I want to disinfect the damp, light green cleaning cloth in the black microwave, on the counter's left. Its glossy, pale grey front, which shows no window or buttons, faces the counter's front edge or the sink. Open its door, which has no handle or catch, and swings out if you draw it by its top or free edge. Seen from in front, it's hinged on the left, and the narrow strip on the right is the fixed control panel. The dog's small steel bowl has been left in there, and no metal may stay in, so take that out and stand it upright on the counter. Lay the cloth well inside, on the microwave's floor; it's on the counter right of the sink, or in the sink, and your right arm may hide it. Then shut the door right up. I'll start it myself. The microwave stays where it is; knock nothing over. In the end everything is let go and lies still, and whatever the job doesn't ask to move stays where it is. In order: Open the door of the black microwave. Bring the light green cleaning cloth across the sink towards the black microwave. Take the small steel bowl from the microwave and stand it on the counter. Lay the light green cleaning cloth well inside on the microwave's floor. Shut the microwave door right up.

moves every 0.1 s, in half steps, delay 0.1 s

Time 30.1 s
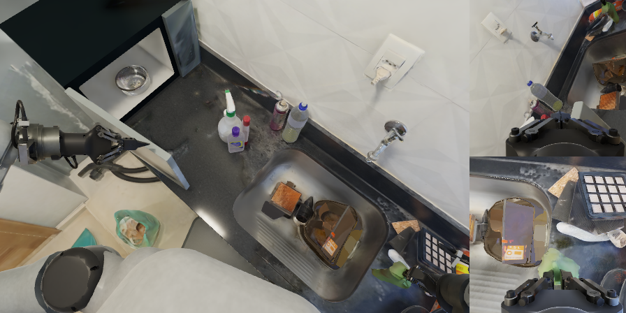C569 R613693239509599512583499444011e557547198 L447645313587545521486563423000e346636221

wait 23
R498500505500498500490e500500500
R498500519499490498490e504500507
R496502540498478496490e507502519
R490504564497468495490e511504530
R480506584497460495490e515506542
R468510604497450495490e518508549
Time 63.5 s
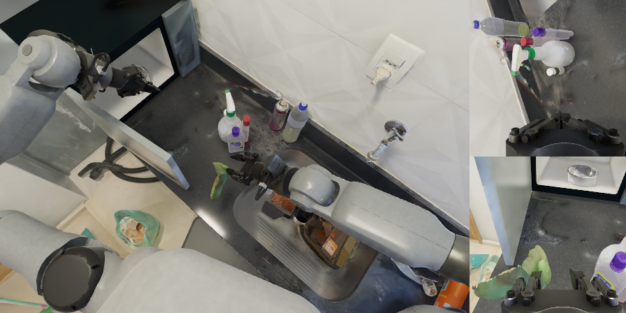C569 R492691319438566542551494586042e607605235 L443662366550580533426559469000e351631276

L497514513504502512500
L492518520505504518500
L496520522505506518500
L497518521504504516500
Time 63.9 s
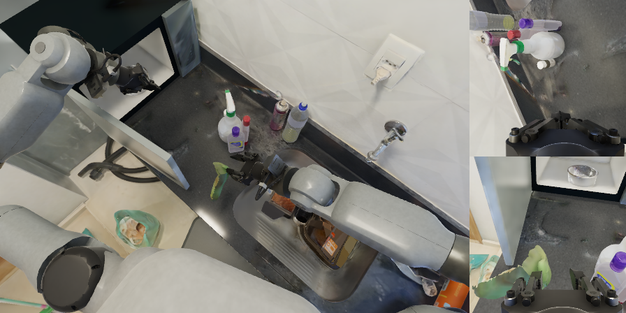C569 R492691319438566542551494586042e607605235 L442664369543583535420553472000e353631280

L494520519505504518514
L495520521505504520507
L493522522505504520505
L497518515504504516500
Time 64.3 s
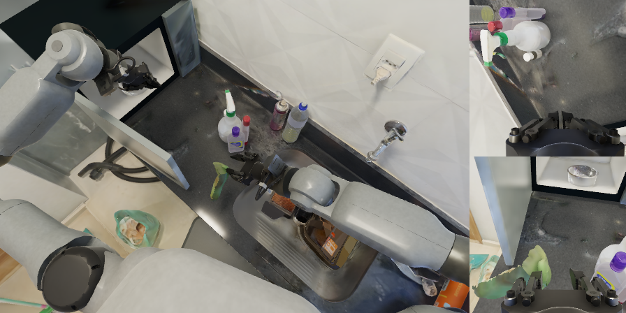C569 R492691319438566542551494586042e607605235 L440668374532587538412542477005e356631285

L495520516504506516500
L492520520505508518500
L492522520504506521500
L494516514504504516500
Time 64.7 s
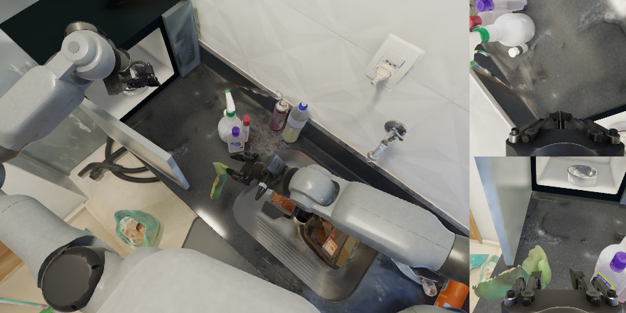C569 R492691319438566542551494586042e607605235 L438672378522589540407531481005e358630289

L496518513504506516507e509484513
L488520517505508520507e509482513
L490518521506510521506
L494512514505506513500
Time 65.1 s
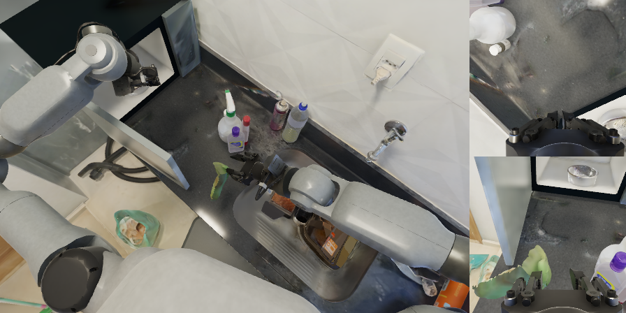C569 R492691319438566542551494586042e607605235 L436675381512590543403520487010e361629292

L494514514503506514505
L490518516503508519505
L491524518504510521500
L493516513503506514500e506484508
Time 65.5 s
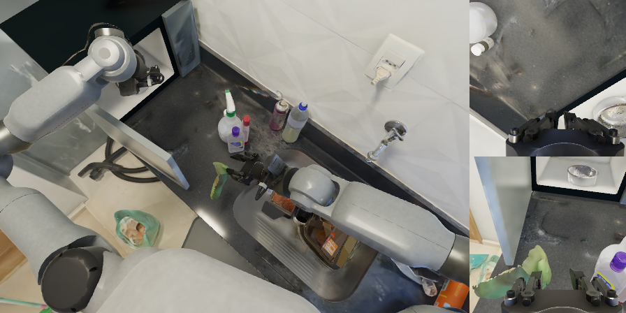C569 R492691319438566542551494586042e607605235 L435677384505589545401510492015e362628295

L492516511503508514505e505480506
L488512517505510518505
L487520518504512521500
L494512510502508513500
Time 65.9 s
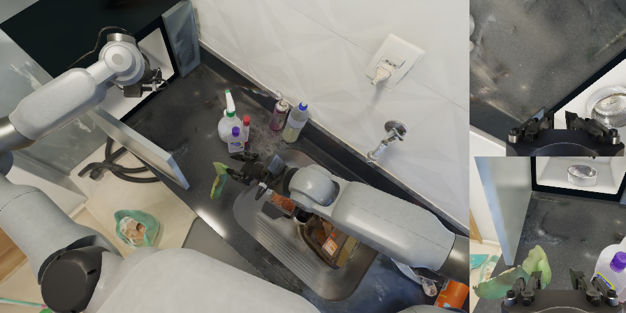C569 R492691319438566542551494586042e607605235 L432681388496588548400496499019e364626296

L493516508502508513505
L488516515503512519505e508482507
L488524513502514521500e509478509
L483516515502514521505
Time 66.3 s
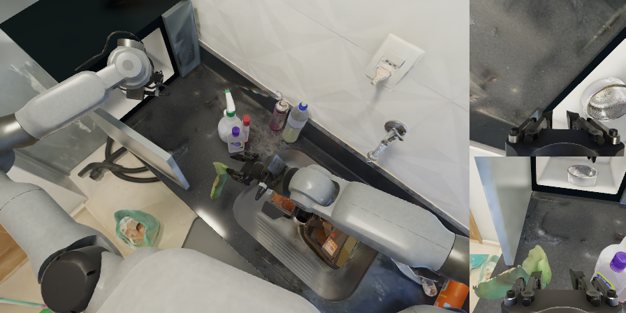C569 R492691319438566542551494586042e607605235 L429684390490586550401485506023e365624298

L483518515502516521500
L485516514501516520500
L485522510499516521505e508476507
L484522513497516521505e514440506
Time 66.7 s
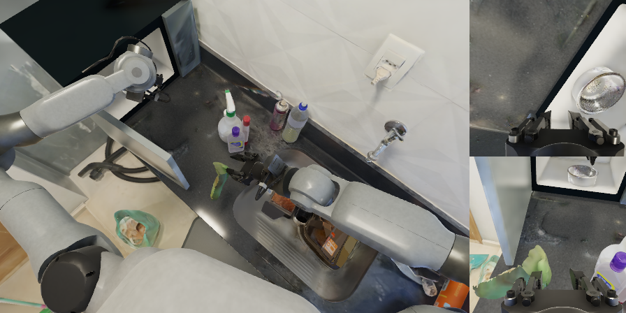C569 R492691319438566542551494586042e607605235 L426688393484584552406471517028e367621299

L481514512498516519500
L475510513499516521505
L474514511497518521500
L480512510497514520500e532430506
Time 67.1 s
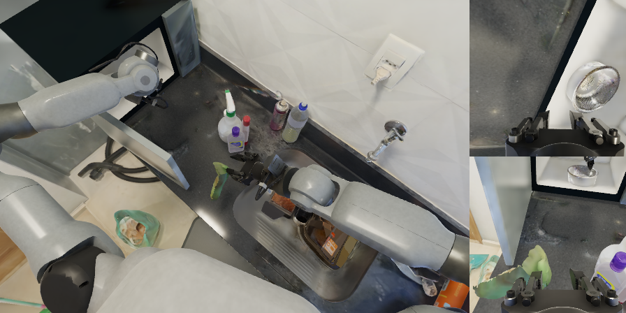C569 R492691319438566542551494586042e607605235 L423691395479582553414459530034e371609300

L473510509497514520500e537432506
L476510510496518522500
L475508508497514520500
L479510506495512516505
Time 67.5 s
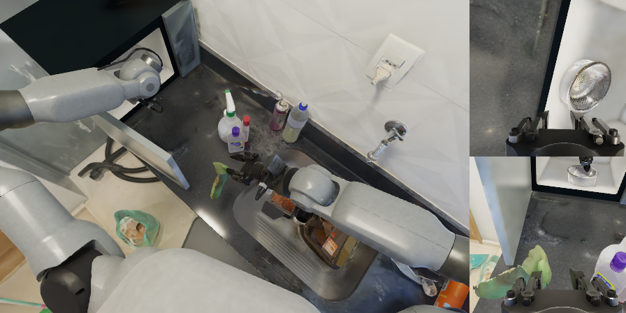C569 R492691319438566542551494586042e607605235 L419694396474581553424449540034e377597301

L479510504495514516505e536454504
L480506505495512516500e536456504
L482504505496510513500
L484504504496510511500
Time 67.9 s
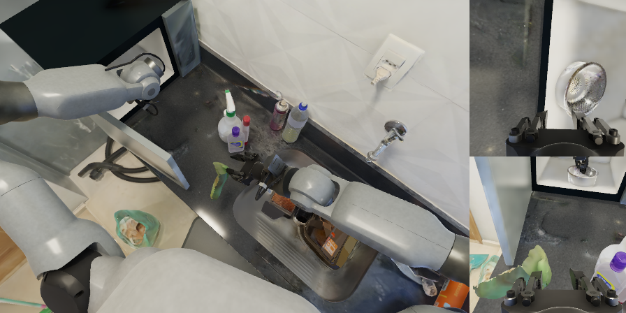C569 R492691319438566542551494586042e607605235 L416696397471580552433444549039e383590302

L486504503496508511500e535464502
L487504502496508511500e547454505
L487500505498508510500
L484502504497506508500
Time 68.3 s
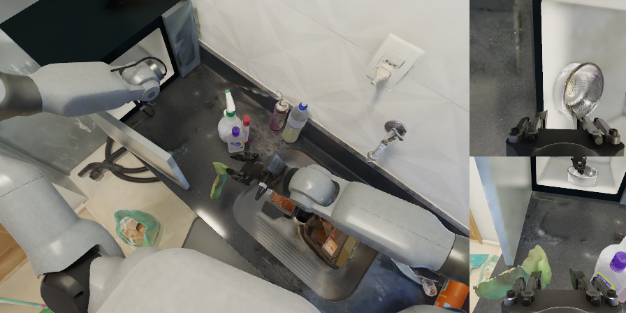C569 R492691319438566542551494586042e607605235 L414697397469580552440441554039e389585303

L490502503496506506500e544466502
L493500504498504505500e555458503
L488496504499504507500
L487502502496506506500
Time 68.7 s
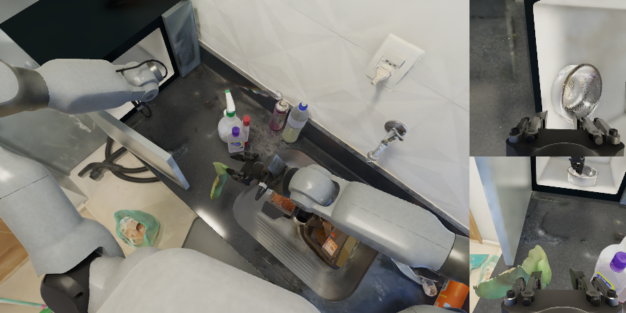C569 R492691319438566542551494586042e607605235 L412698397468579551445440558039e397580304

L490502503496506506500e547474503
L489500501497506508500e563466504
L488496504498506510500
L487502500497506508500
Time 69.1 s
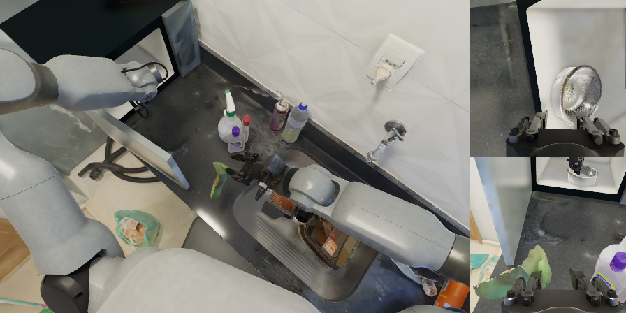C569 R492691319438566542551494586042e607605235 L411699397466579551450439562039e404576304

L491504500496506506500e548482502
L491506500496506506500e561478505
L490500503498504505500
L491500500
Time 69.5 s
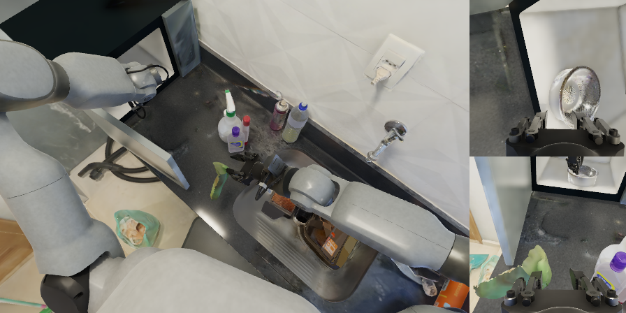C569 R492691319438566542551494586042e607605235 L410700397466579551454439565039e411573304

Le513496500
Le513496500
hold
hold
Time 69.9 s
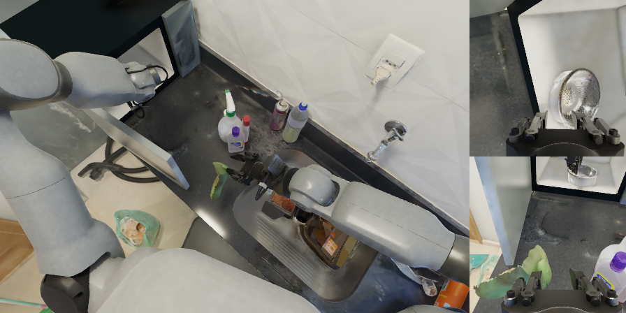C569 R492691319438566542551494586042e607605235 L409700397466579551455439565039e412573305

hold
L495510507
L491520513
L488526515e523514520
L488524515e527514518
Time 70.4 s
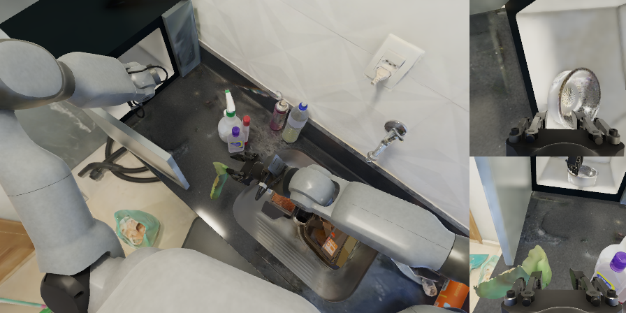C569 R492691319438566542551494586042e607605235 L408702399466579551455439565039e413574306

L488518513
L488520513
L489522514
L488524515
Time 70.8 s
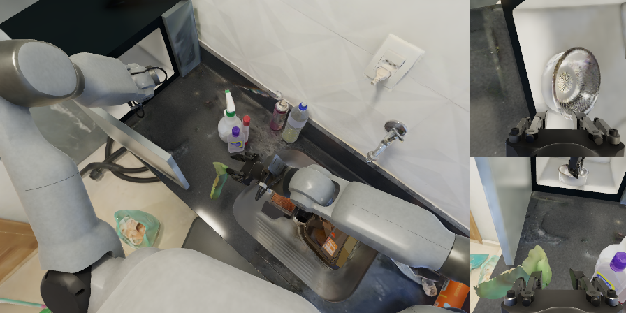C569 R492691319438566542551494586042e607605235 L406707402465579551455439565039e416578309

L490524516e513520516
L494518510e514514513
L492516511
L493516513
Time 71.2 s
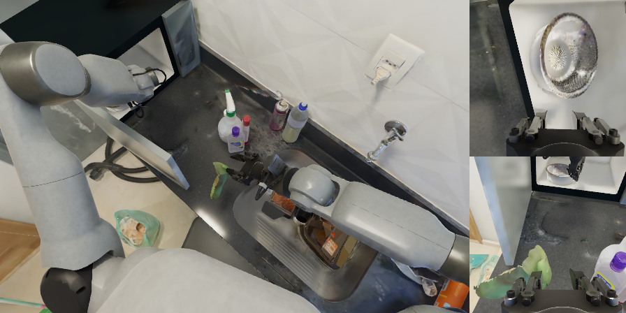C569 R492691319438566542551494586042e607605235 L404710404466579551455439565039e417581312

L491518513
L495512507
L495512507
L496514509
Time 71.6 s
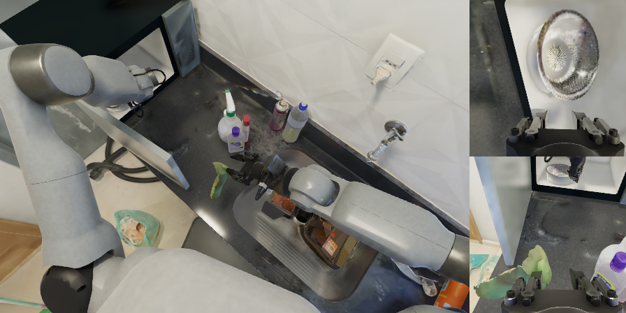C569 R492691319438566542551494586042e607605235 L403713406465579551455439565039e417584314

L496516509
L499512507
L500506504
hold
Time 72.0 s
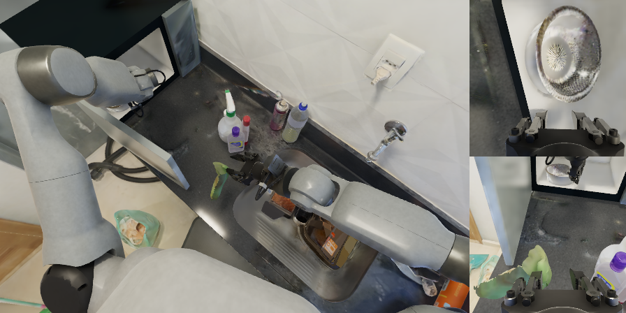C569 R492691319438566542551494586042e607605235 L402715407465579550455439565039e418585315

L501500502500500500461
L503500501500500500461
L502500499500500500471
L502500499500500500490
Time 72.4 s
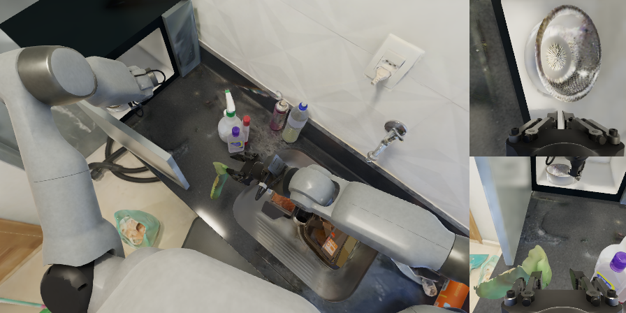C569 R492691319438566542551494586042e607605235 L402715407465579551455439565005e417586315

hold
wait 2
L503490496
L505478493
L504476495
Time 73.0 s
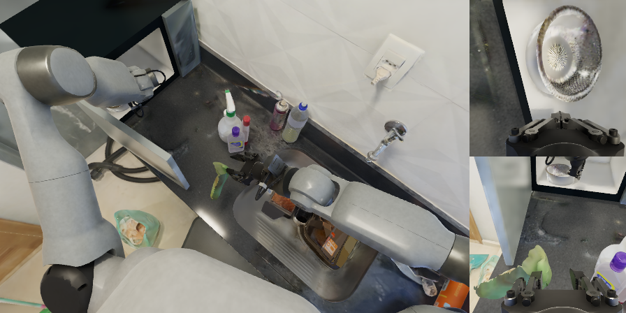C569 R492691319438566542551494586042e607605235 L402714407465579551455439565000e417584314

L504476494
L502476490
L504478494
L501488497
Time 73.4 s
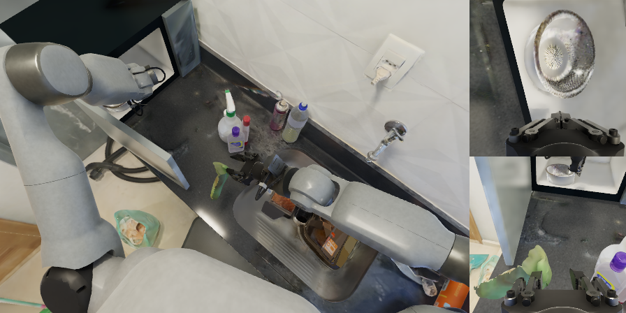C569 R492691319438566542551494586042e607605235 L403710406466579551455439565000e417581312

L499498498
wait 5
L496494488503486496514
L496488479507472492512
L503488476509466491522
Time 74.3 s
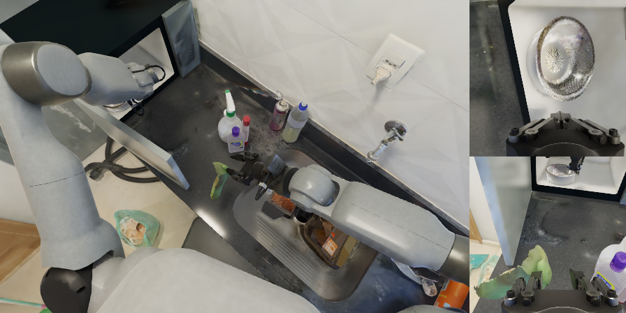C569 R492691319438566542551494586042e607605235 L402709404463579549449438560005e417580312

L502490472506466490514
L501494475506468490518
L497494477508466489511e514492497
L496498475508466489512e518494500
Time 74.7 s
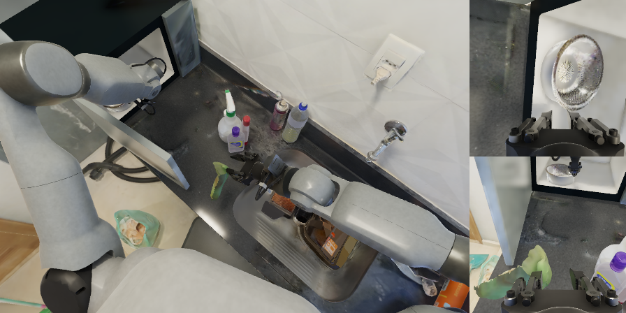C569 R492691319438566542551494586042e607605235 L402707397456580542429441539029e417579311

L492496479510468493507
L489506483508472494507
L492512488505476493500
L488516490505478493500
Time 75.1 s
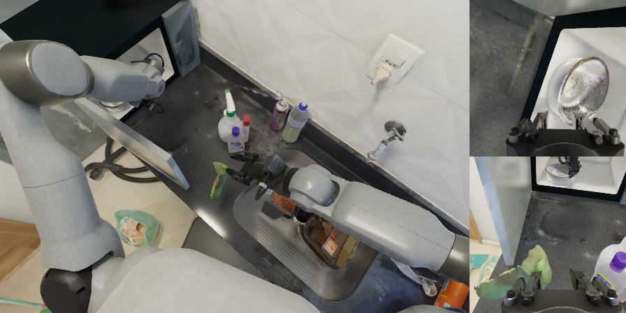C569 R492691319438566542551494586042e607605235 L400708393452580536420443520038e418579311

L490508498504488495500
L495510503
L494512505
L492514506
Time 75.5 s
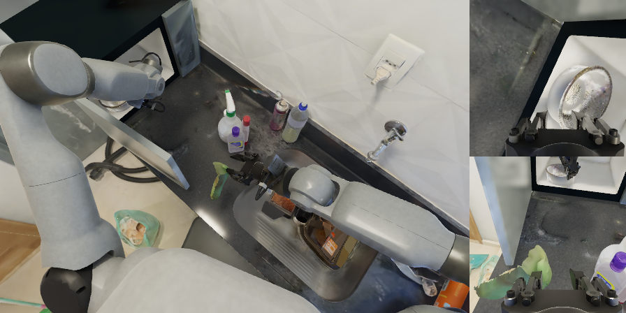C569 R492691319438566542551494586042e607605235 L398709393451580535419444515038e418581312

L492514506502498499500
L492512506
L491510505
L494508505
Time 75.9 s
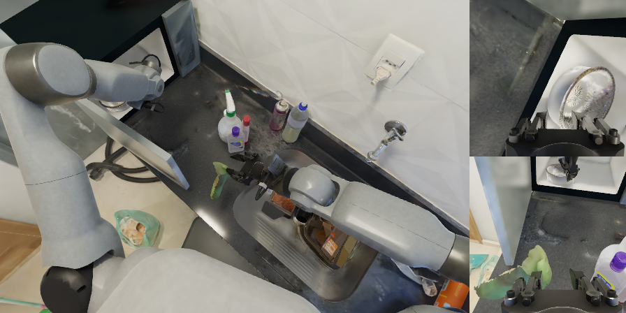C569 R492691319438566542551494586042e607605235 L397712394451580535418444514038e418583313

L494508505e507506505
L494510505e507506505
L494508505
L494508505
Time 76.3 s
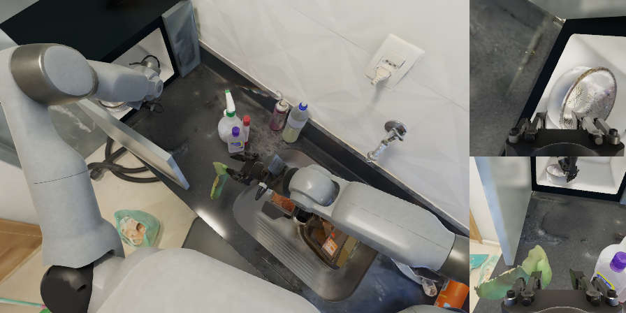C569 R492691319438566542551494586042e607605235 L396713394451580535418444514038e418584314

L494508505
L492508506
L492510506
L491510505
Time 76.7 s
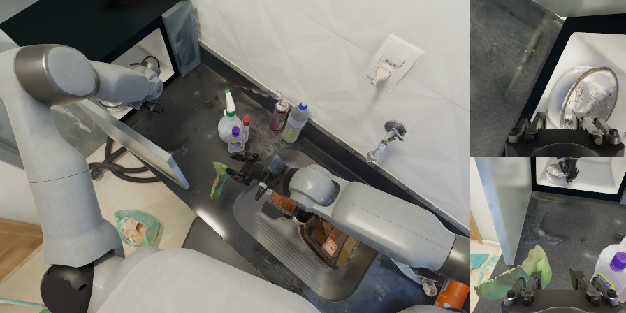C569 R492691319438566542551494586042e607605235 L395715395451580535418444514038e418585315

L493510504
L495506503
L496502502
L497500504
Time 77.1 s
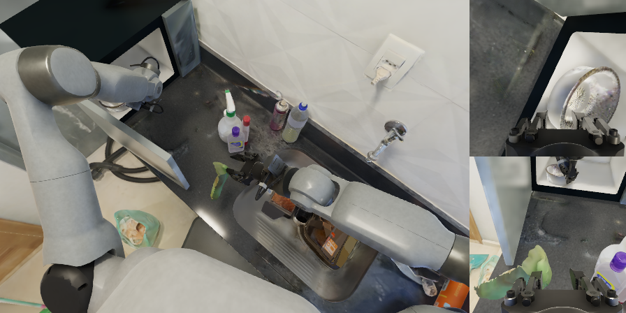C569 R492691319438566542551494586042e607605235 L395716395451580535418444514038e418586315

L497500504
hold
hold
hold
L500502500500498500461
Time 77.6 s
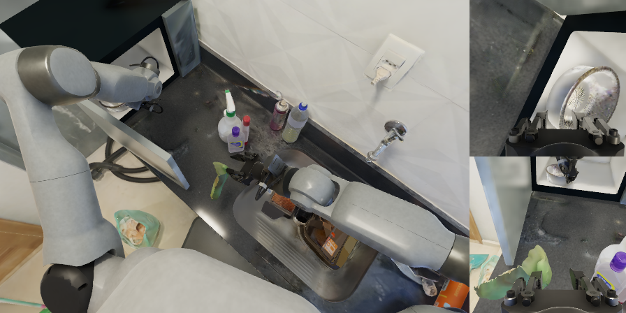C569 R492691319438566542551494586042e607605235 L395716396451580535418444514038e418586315

L500500500500498500461
L500500500500500500472
L500498500500500500490
L500500500500500500491
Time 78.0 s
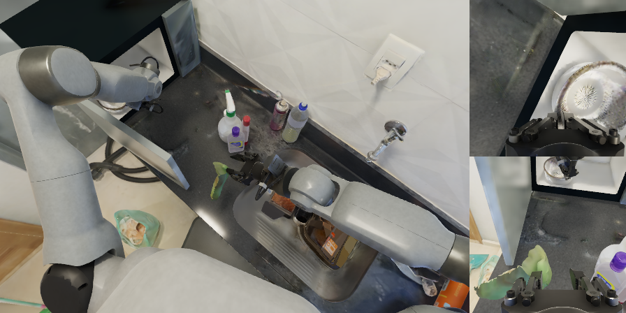C569 R492691319438566542551494586042e607605235 L394716396451580535418444513009e418586315

L500500500500500500491
L505488497
L512478496
L512480496
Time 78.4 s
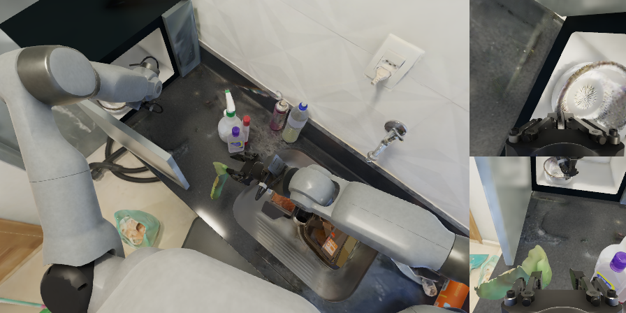C569 R492691319438566542551494586042e607605235 L395715395451580534418444513009e418585315

L513480498
L513478495
L513478498
L509490500
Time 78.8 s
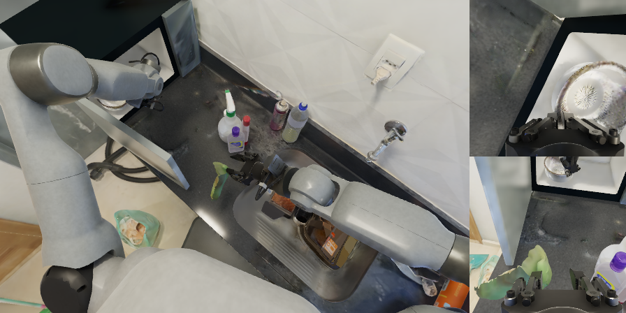C569 R492691319438566542551494586042e607605235 L397710395451580535418444513009e418582313

hold
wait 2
L513498495498502501491
L523500493499506498491
L531500491499508498491
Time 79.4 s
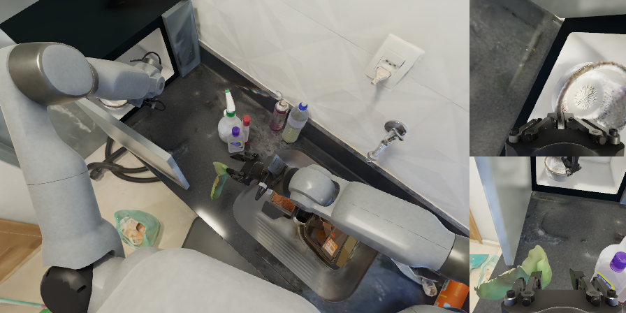C569 R492691319438566542551494586042e607605235 L399710394451580535418444514009e419582313

L529500492500506500491
L533498494500506500491
L532498493499506498491
L529498492501508497491
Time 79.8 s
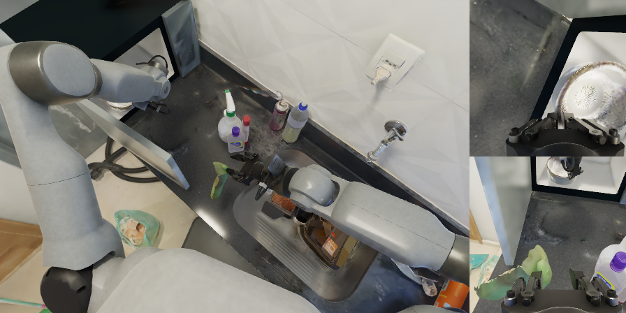C569 R492691319438566542551494586042e607605235 L405710392454581536419445519009e421580312

L530498494501508497491
L529500492499506498491
L531498495499508498491
L532498493500508500491
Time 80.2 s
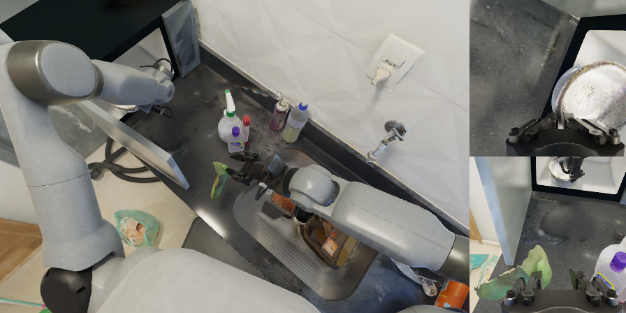C569 R492691319438566542551494586042e607605235 L411710390456582538419446523009e422579311

L532498493500508500491
L532500493499508498491
L530498494501508497491
L530498494501508497491
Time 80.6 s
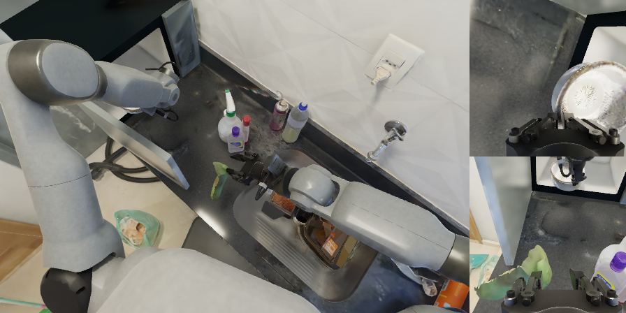C569 R492691319438566542551494586042e607605235 L417710389459582540420447527009e424578311

L530500494499508498491
L529500496499510498491
L531498495499512498491
L533498494499512498491
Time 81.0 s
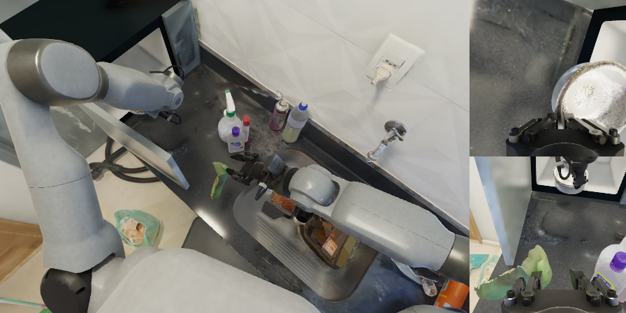C569 R492691319438566542551494586042e607605235 L422710387462583542421448533009e424577310

L533498494499512498491e492498497
L533500494499512498491e488500499
L530500494499512498491
L522500495499510498491
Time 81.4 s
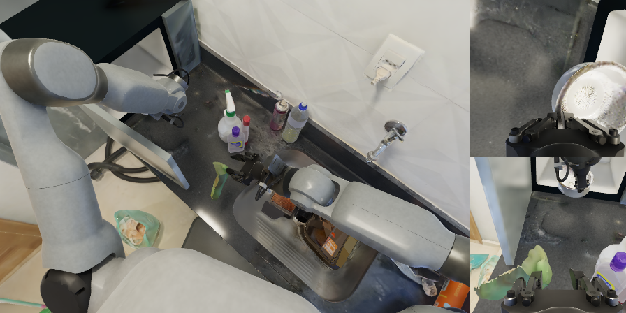C569 R492691319438566542551494586042e607605235 L428710386467583544424449540009e424576310

L522500495497510499491
L526500498496514497491
L532500497498518496491
L529498496499518498491
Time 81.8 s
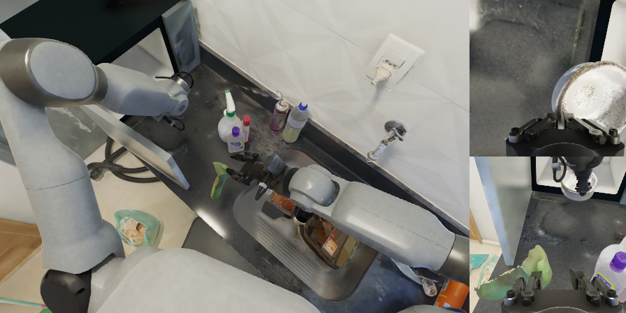C569 R492691319438566542551494586042e607605235 L434710386472584546428450548009e423575309

L524502494497512499491
L525500496496514497491
L530500498496520497491e487498497
L530500498498520496491
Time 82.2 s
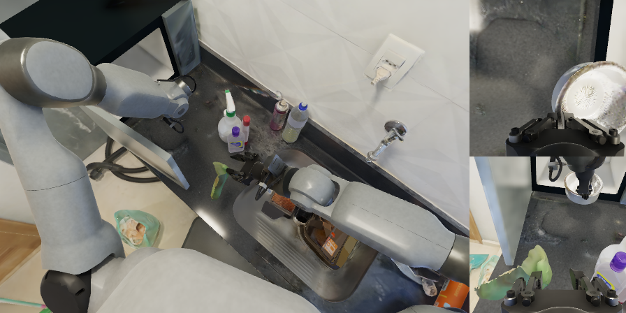C569 R492691319438566542551494586042e607605235 L439711385479586547434452557009e423575308

L525502496496516497491
L528500497496518497491
L530498501496522497491
L530500501498522496491
